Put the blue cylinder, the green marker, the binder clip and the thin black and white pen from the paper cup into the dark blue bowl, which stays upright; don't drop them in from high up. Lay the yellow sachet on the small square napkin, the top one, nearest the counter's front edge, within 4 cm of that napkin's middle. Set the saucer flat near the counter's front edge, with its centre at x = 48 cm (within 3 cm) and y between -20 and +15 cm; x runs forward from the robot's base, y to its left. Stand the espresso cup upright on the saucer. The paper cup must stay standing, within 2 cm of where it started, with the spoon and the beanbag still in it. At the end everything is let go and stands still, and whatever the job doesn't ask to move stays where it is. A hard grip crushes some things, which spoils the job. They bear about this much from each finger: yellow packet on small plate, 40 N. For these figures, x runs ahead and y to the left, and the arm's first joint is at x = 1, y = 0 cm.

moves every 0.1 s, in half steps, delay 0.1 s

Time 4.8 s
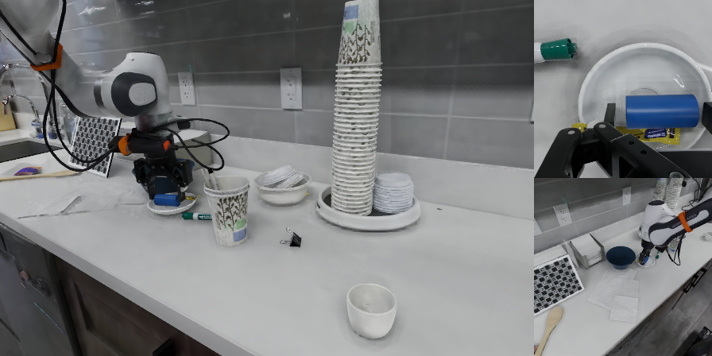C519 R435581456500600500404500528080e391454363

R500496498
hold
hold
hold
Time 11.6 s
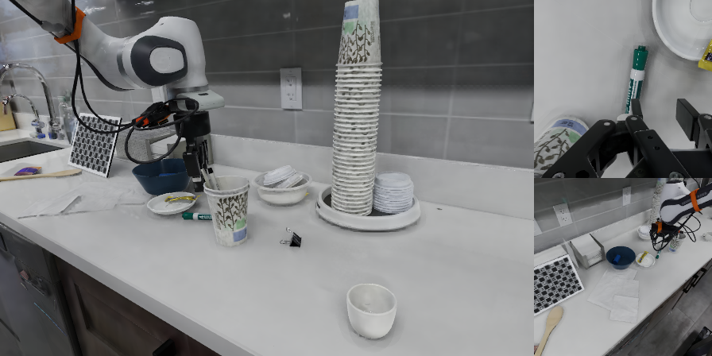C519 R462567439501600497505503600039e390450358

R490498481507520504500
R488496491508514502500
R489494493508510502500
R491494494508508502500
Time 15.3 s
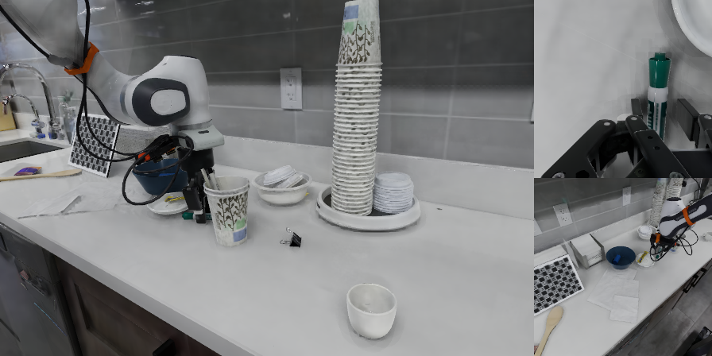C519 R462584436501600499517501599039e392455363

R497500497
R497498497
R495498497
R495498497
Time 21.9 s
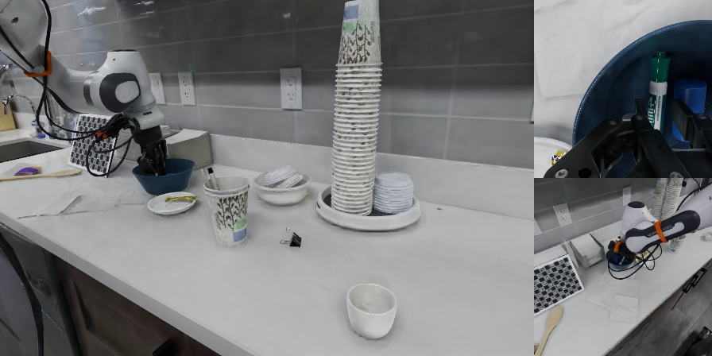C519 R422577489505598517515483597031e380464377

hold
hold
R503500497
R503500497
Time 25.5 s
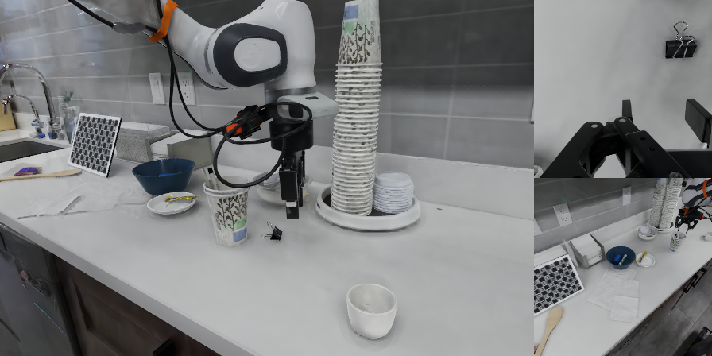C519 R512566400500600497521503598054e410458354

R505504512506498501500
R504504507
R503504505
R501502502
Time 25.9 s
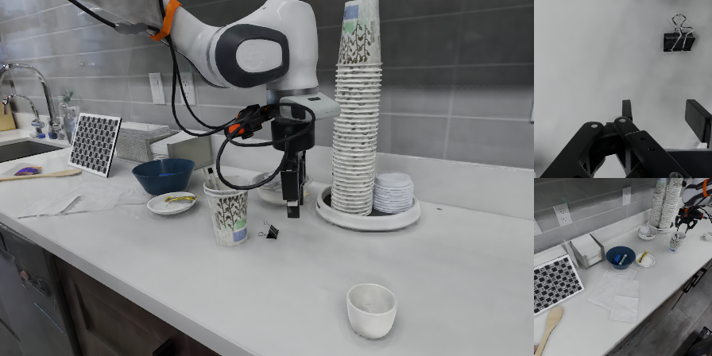C519 R512567402500600499521501598054e410458354

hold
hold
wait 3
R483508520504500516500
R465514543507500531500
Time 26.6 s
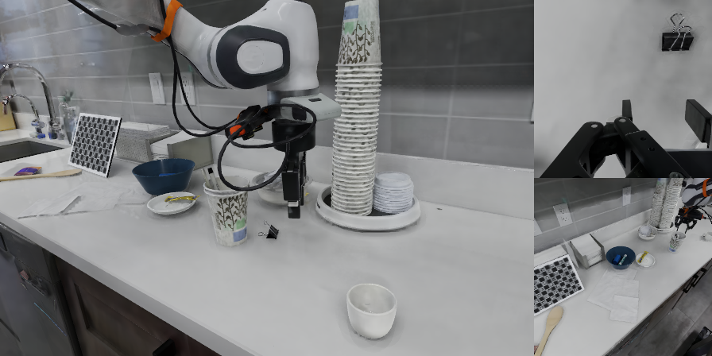C519 R512567402499600500521500598054e411459354

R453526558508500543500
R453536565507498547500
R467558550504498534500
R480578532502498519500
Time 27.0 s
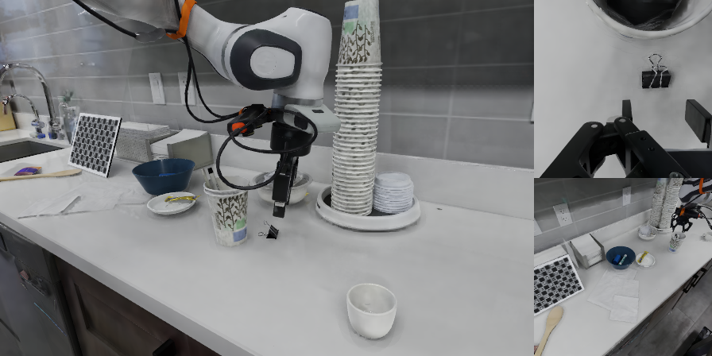C519 R505570410481598505521499598054e416464355

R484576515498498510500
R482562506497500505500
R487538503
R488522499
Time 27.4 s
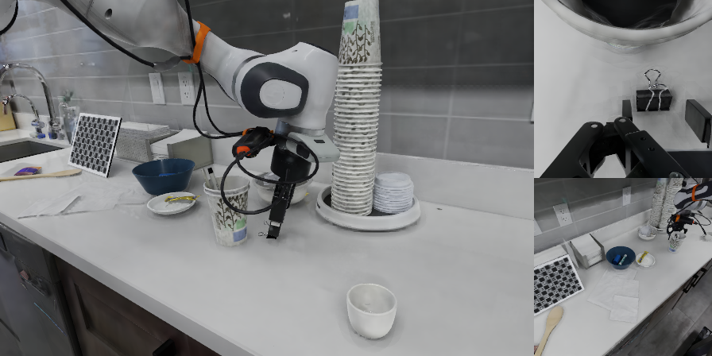C519 R502582413475597505520500598054e420472358

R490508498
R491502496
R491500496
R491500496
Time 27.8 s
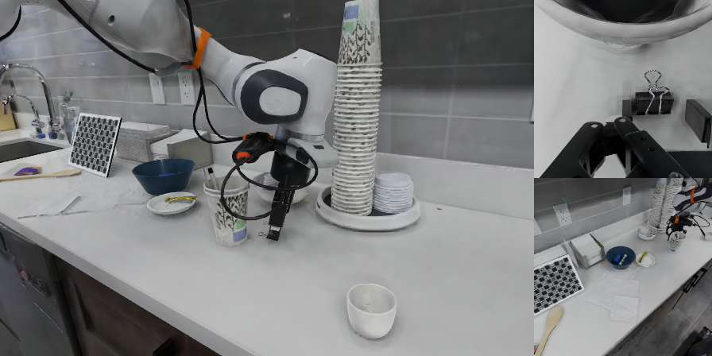C519 R502584413475597505520500598054e420473358

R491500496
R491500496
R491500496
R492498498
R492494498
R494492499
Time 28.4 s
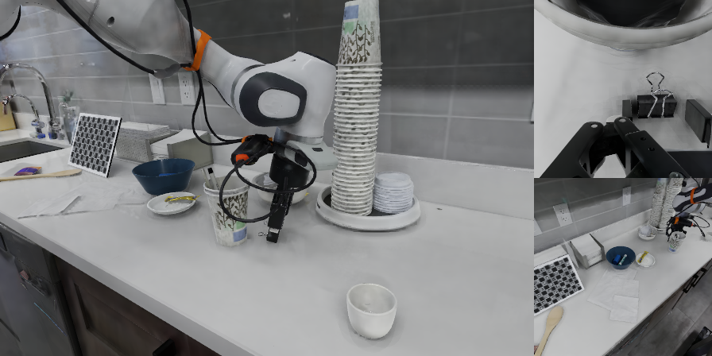C519 R501585413474597505520500598054e420472358

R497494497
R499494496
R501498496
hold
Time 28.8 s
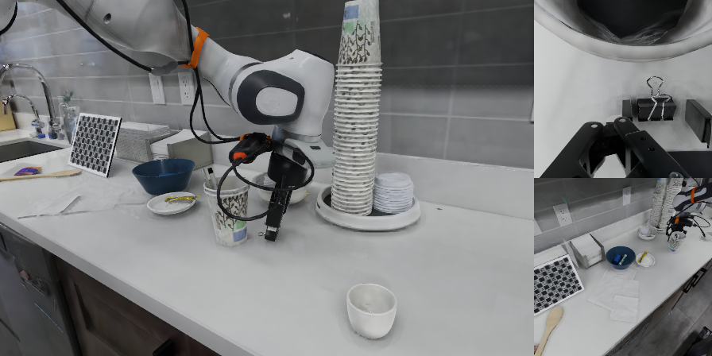C519 R500584413474597505520500598054e419471358

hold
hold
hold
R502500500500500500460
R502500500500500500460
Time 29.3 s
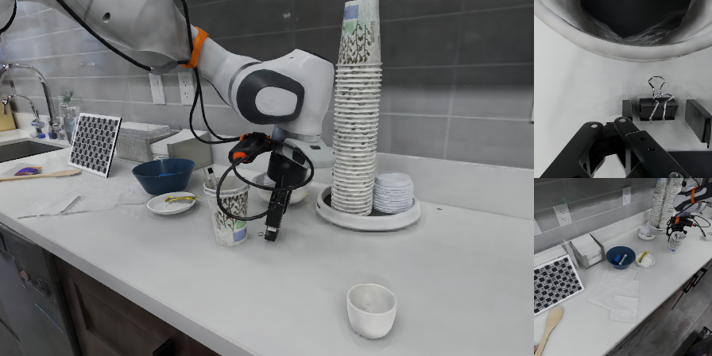C519 R500584413474597505520500598053e419471358

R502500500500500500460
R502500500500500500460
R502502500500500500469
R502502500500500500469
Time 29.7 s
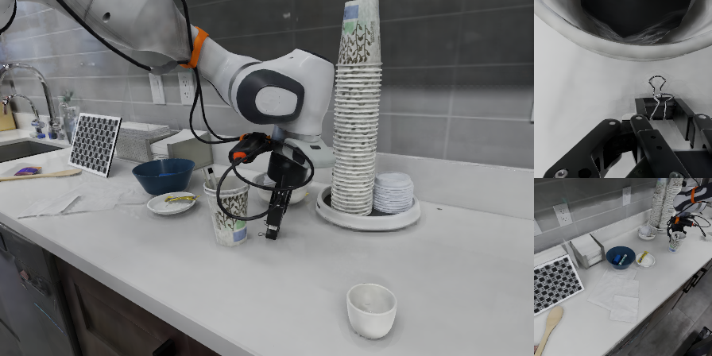C519 R500584413475597505520500598032e419471358

R502502500500500500469
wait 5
R502500500
R508474500
R517448498
R528396497
R533354492
R531320489
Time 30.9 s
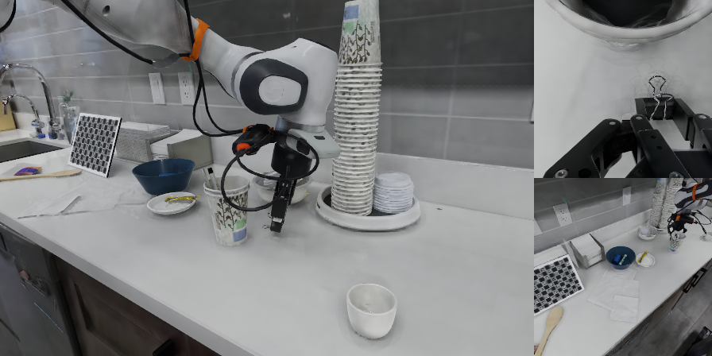C519 R504577413476597506520499598032e419470357

R528308488
R493330496
R461358507493500502490
R405410524493500502490
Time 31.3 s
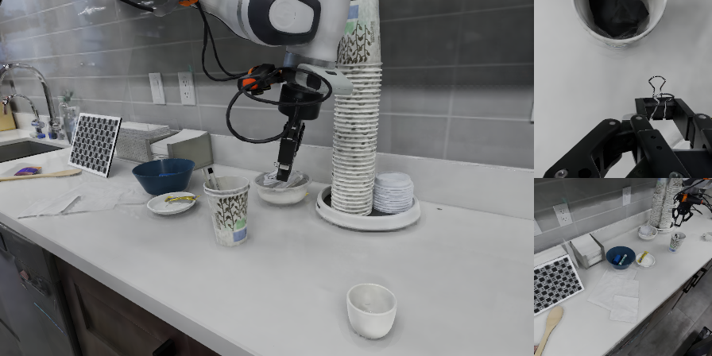C519 R507550414475597508520497598032e417465354

R362450540491500502490
R328484552491500502490
R315504557494500501490
R317514566
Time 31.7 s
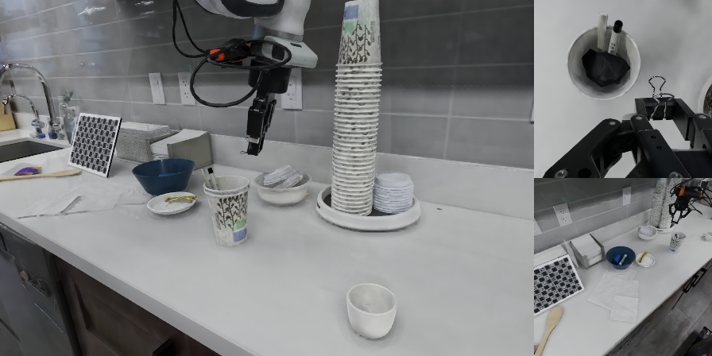C519 R490542424474596507520498598032e409457354

R324516570
R340514580
R354512592
R369512604
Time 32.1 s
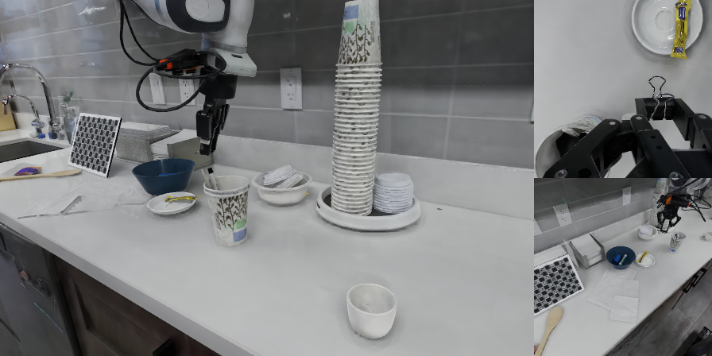C519 R465545439473596507520499598032e398451354

R380512612
R388514621
R394518628
R401522636
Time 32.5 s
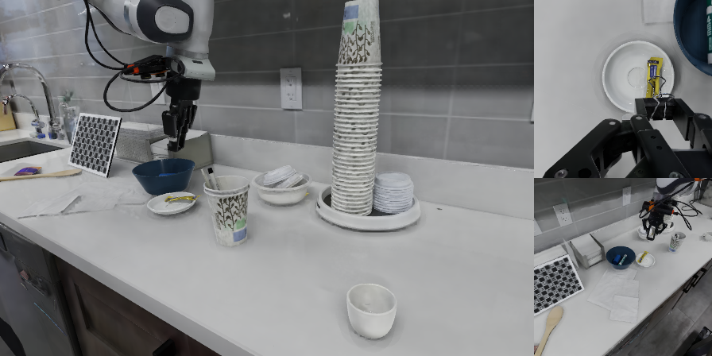C519 R443546457473596507520499598032e392451359

R402526645
R412546639
R419564635
R451594599
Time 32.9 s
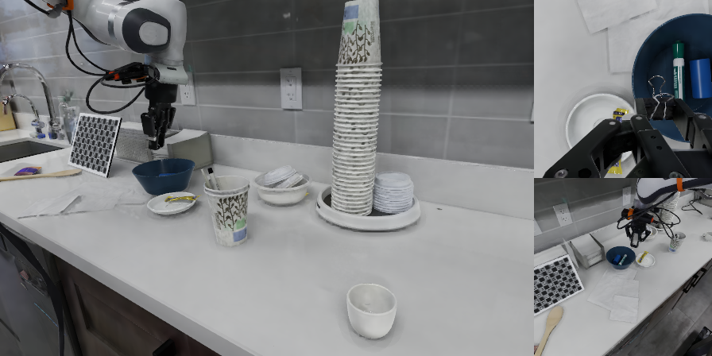C519 R426550476474596506520499598032e389458368

R475616570
R499614539
R509602523
R508574516
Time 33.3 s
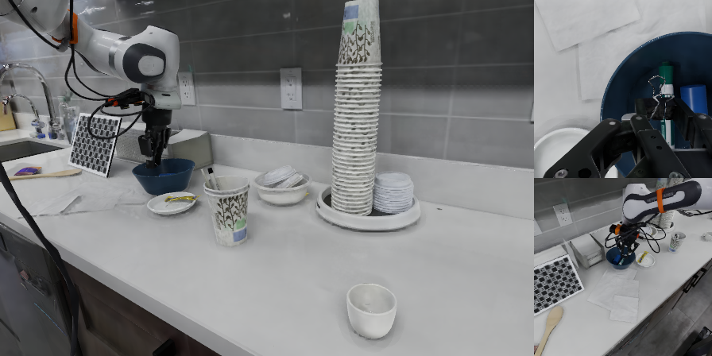C519 R420567485475597505520500598032e388467376

R505550514
R503524513
R501508513
R501498513
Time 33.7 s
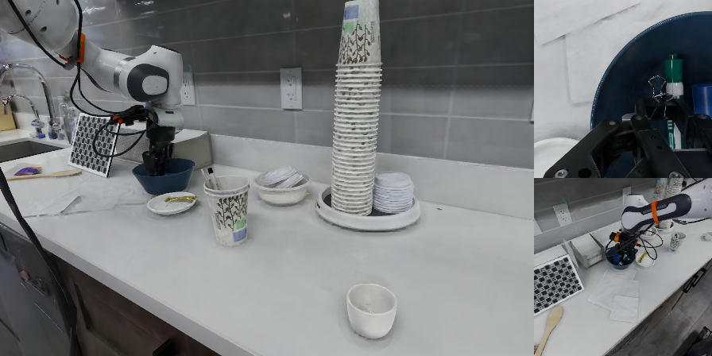C519 R421576485476597504521501598032e389471379

R501496513
R500498510
R500500508
R501502504
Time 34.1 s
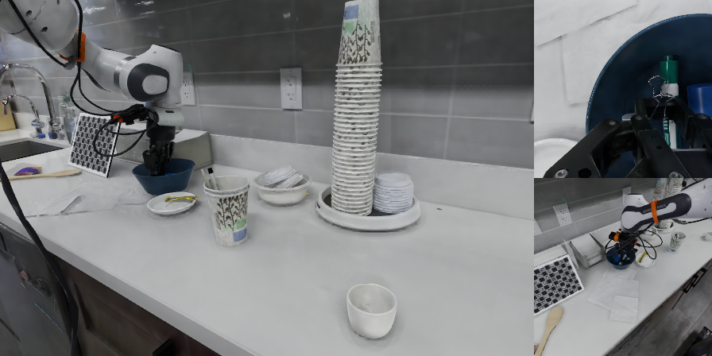C519 R421575486476597505521500598032e389472379

hold
hold
hold
R497498497
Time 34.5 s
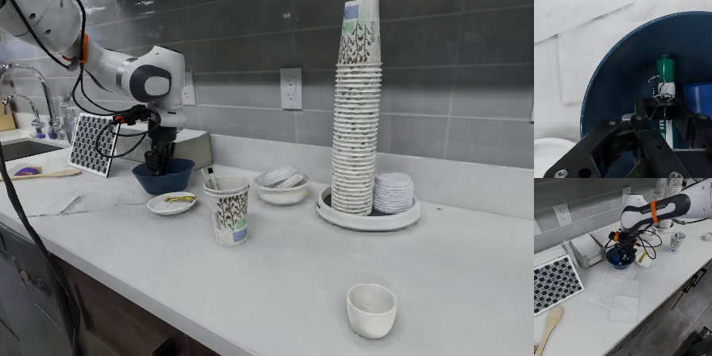C519 R421576487475597506521499598032e390473379

R497498497
R497498495
R499498496
hold
hold
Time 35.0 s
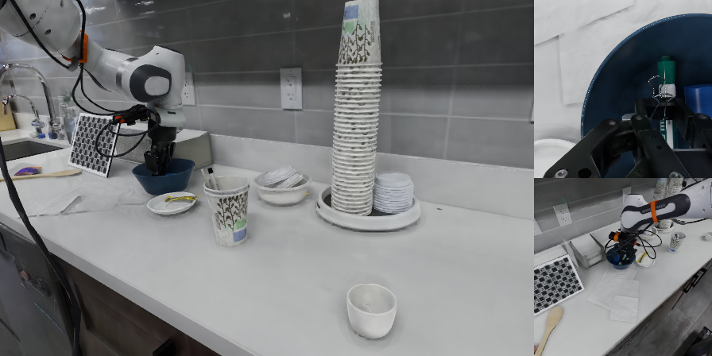C519 R421576487475597506521500598032e390473379

hold
hold
R500498498498500500514
R500498498498500500513
R500498498500500500513
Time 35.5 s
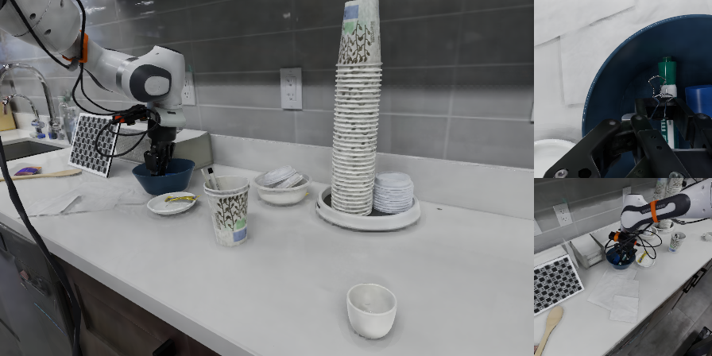C519 R420575487474597505520500598035e390473379

R502500500500500500507
hold
hold
hold
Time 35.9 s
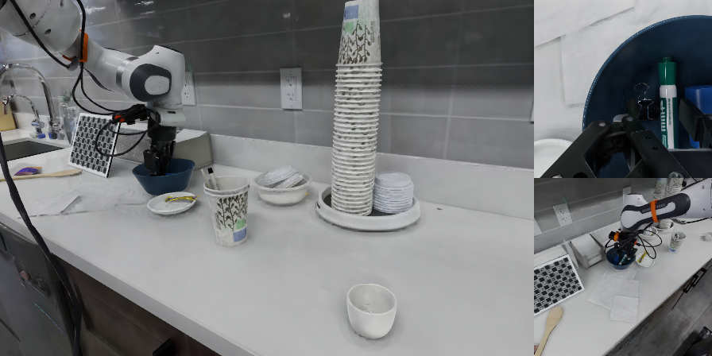C519 R421575487474597505520500598045e390473379

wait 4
R502474499
R503448497
R521432472497488495492
R536422445494474490492
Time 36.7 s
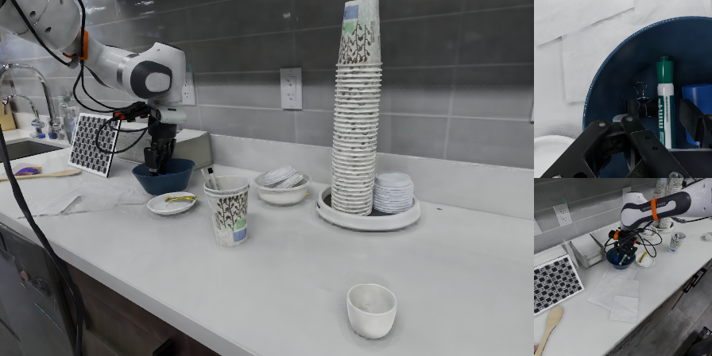C519 R421572487474596505520500598044e390472379

R563422404492456484494
R580426376490444481500
R589432355489438479500
R590436343487434478500
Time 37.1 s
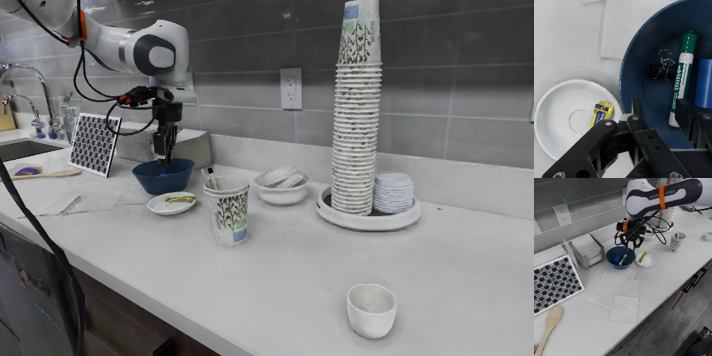C519 R431562476481598497499503600037e390466374

R587438338487432478500
R581436337487430478500
R579436338487430478500
R577436338487430478500
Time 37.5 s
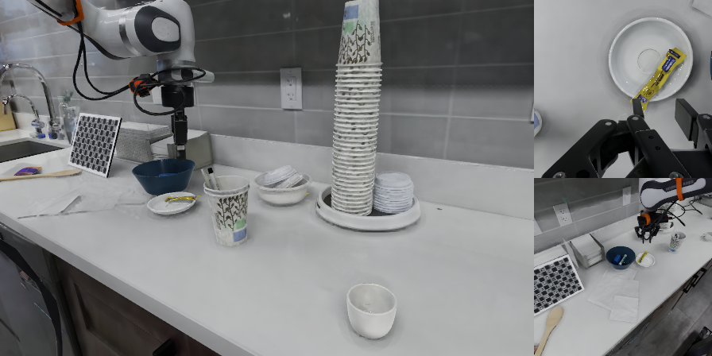C519 R448552456495599486466512593037e390456365

R575440345489430477500
R574442351491430477500
R563452371495436480500
R551458387496444483500
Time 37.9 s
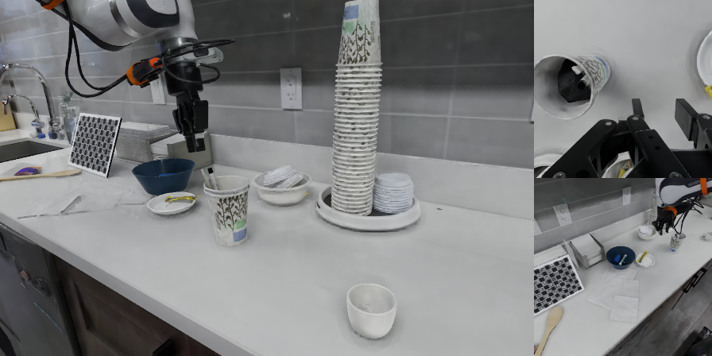C519 R463543434511597479439524576037e388447353

R533470415499456485500
R519478439501464488500
R504488466502476492500
R498496483503484495500
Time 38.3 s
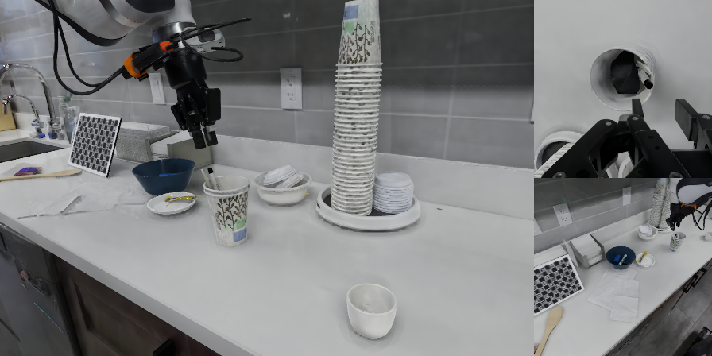C519 R470538421520596479427529562037e386441344

R495498495503488495500
R498500500504490493500
R500500500504492493500
R498498501504492493500
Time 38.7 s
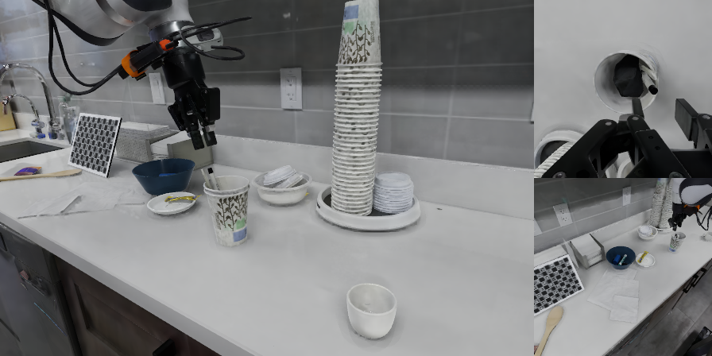C519 R470537420521596479425529560037e385440341

R496498501503494495500
R494496501
R494496501
R496498501
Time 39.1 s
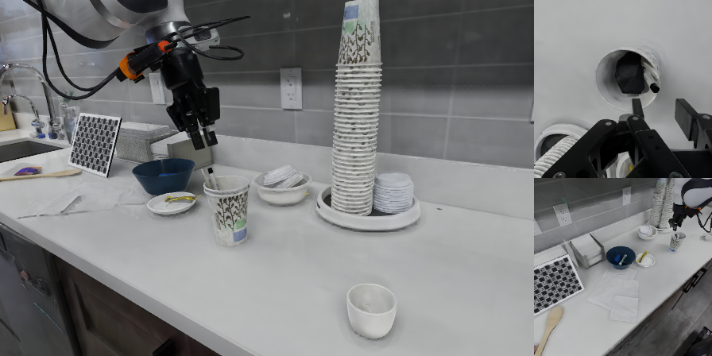C519 R470537420524595482424530558037e385439340

hold
hold
R501502502
R503502503
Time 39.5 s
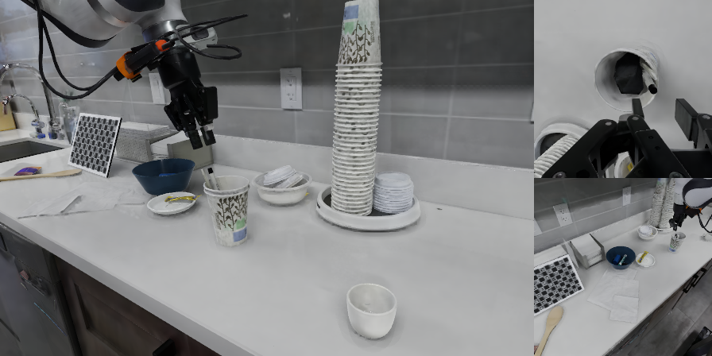C519 R470537419524595482424530557037e384439339

R508524502
R514544503
R519566498
R526578496
R527570492
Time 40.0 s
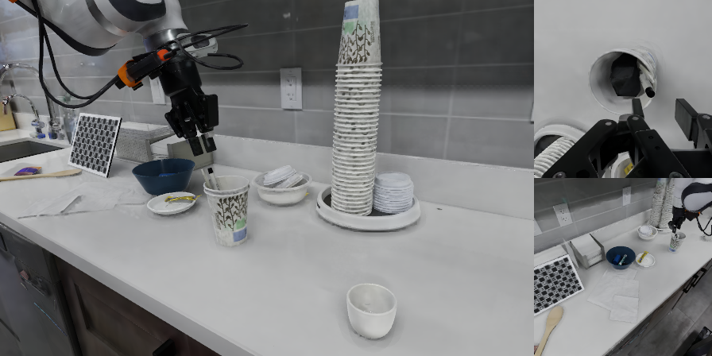C519 R470542420524595483423530557037e385439340

R525554492
R519536490
R515524491
R512516493
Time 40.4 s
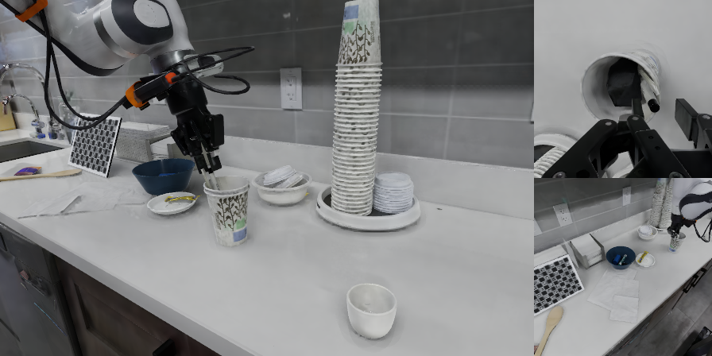C519 R471550418524595482423530557037e387441343

R512510495
R511506497
R511506497
R511504497
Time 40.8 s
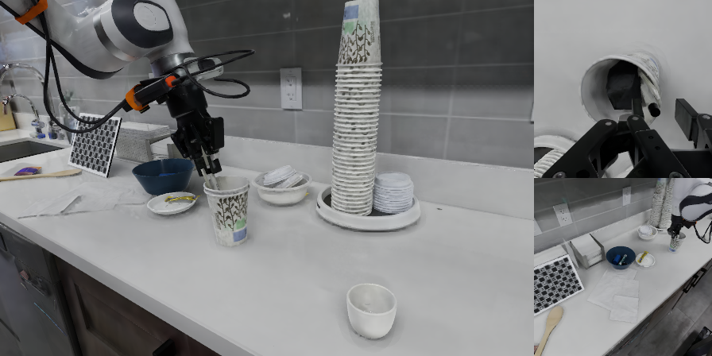C519 R471551418524595482423530557037e387441343

R511504499
R508504500
R506504501
R503502503
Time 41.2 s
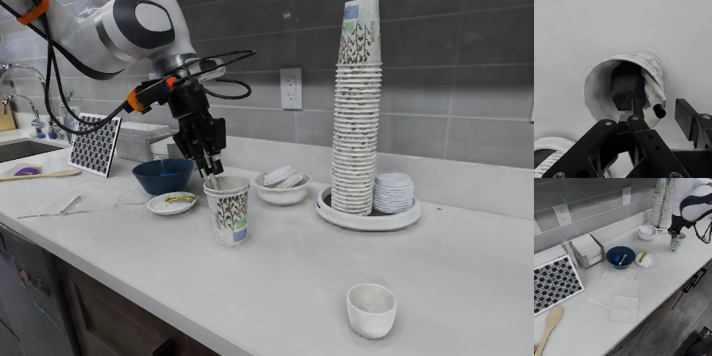C519 R472551417524595482424530558037e387441343

R503500503
R503498503
R503498503
R501498502
hold
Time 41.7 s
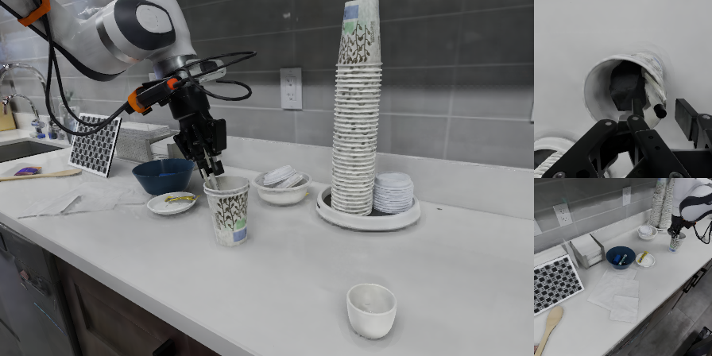C519 R473552417524595482424530558037e387441343

hold
hold
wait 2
R500498500500500502464
R500498500500500502464
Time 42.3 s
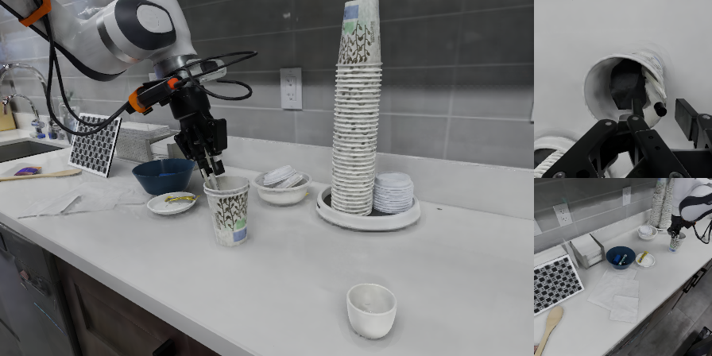C519 R473552418524595482424530558035e387441344

R498498500500500502467
R499500498500500502477
R497500497500500502487
R497500497500500502492
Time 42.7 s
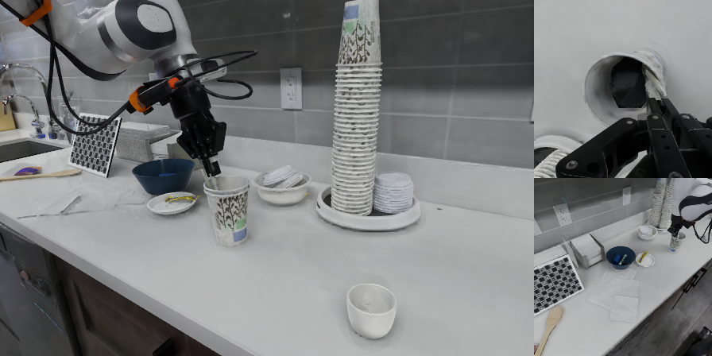C519 R473551418524595482424530558009e387441344

R497500497500500502492
R497500497500500502492
hold
hold
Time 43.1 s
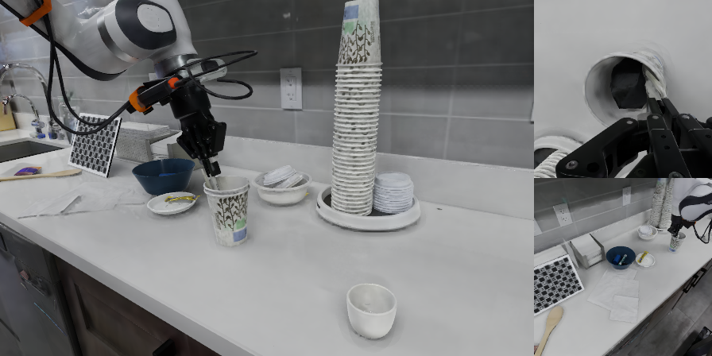C519 R473551418524595482424530558009e387441344

hold
hold
hold
hold
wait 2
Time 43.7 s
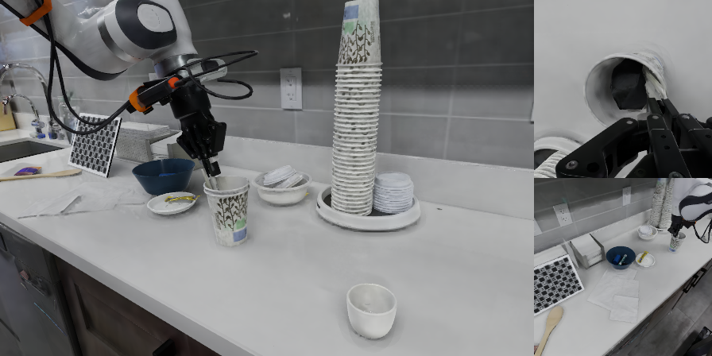C519 R473551417524595482424530558009e387441344

R493478504
R487456509
R477418517
R466386520503500497492
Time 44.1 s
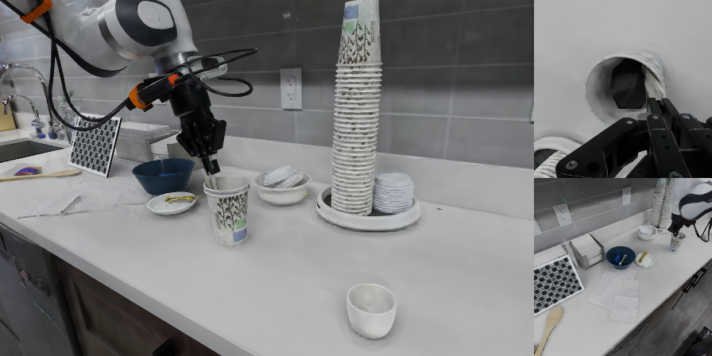C519 R473549418523595481424530558009e387441343

R457356524505498495492
R449338524506500493492
R451344525506500493492
R453356525503502495492
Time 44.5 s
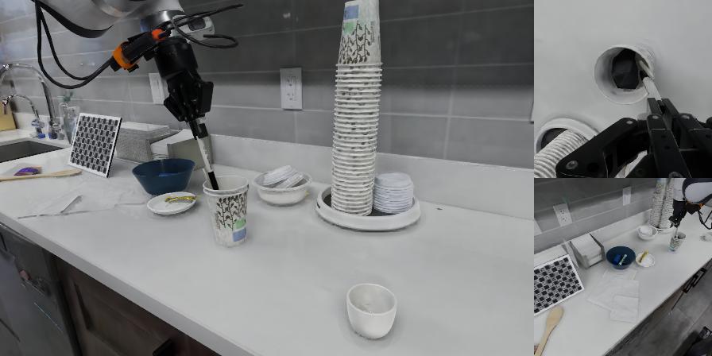C519 R467530422524596483424529558009e383438338

R450408545505500487492
R444456567507498479492
R427514595512498468492
R415548617514496458492
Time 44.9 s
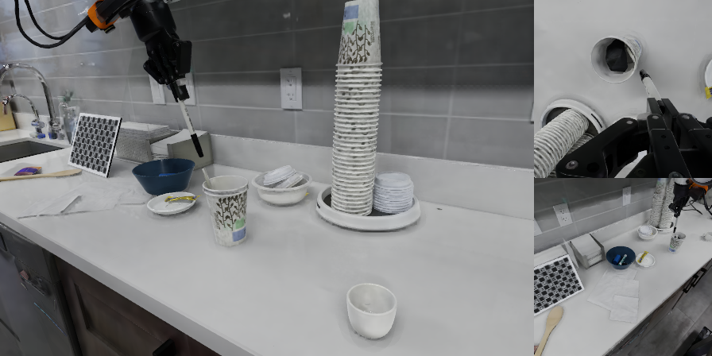C519 R459515429528595487424531557009e379436335

R407572634518492453492
R403582641520492451492
R405584643522490452492
R407580644524490454492
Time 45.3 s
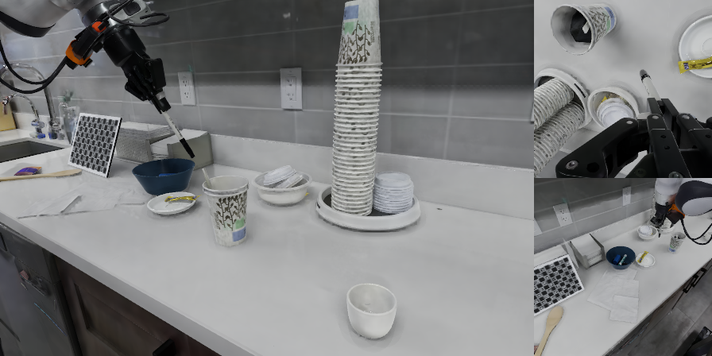C519 R443523448548587494429543556009e376438340

R408578646526488455492
R407576650526488455492
R406574656526488455492
R404574664526488455492
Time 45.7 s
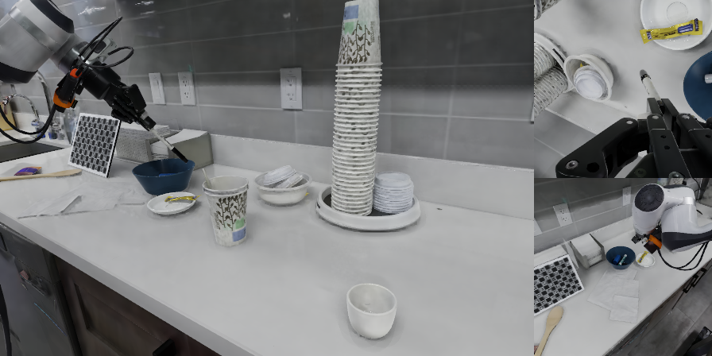C519 R428535467567574505437553557009e372443352

R417584646524490461492
R432592627521492466492
R461592589516496477492
R486586558512498484492
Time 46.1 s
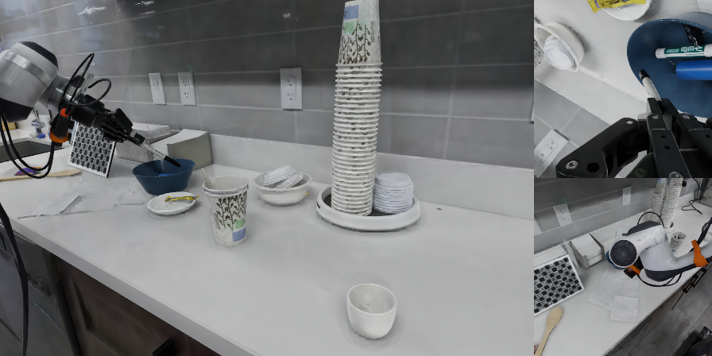C519 R415549485578561515443558558009e367453368

R501566537509498490492
R506546526508498492492
R501522523508496494492
R497508522507496496492
